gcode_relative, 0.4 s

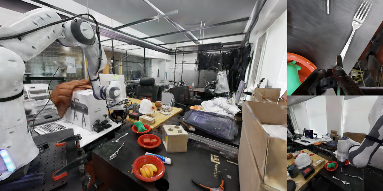R 528 269 143, 4 -6 -100, -71 70 -7, 44. Camera 179 -564 558, 56 80 -20, 82 -57 0

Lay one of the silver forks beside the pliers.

G91 G1 X-8.3 Y-0.1 Z-32.7 A1.2 B1.6 C-8.3 S28.4
